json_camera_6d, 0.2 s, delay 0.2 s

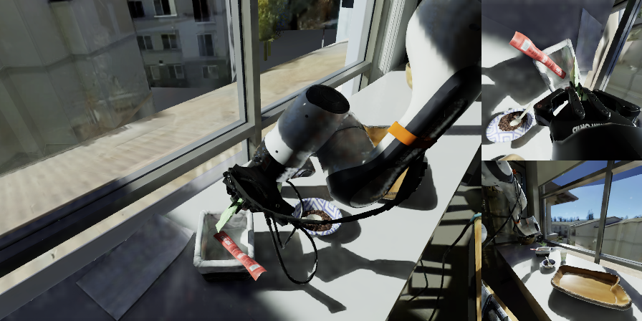R -11 109 658, -43 60 68, -80 -60 2, 13. Camera 645, -7 -82 -56
{"arm": {"position": [-0.011, 0.109, 0.658], "rotation": [-0.417, 0.533, -0.736, -0.801, -0.598, 0.020], "gripper": 0.013}}

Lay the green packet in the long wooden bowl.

{"arm": {"position": [-0.007, 0.106, 0.656], "rotation": [-0.424, 0.534, -0.732, -0.802, -0.597, 0.028], "gripper": 0.000}}
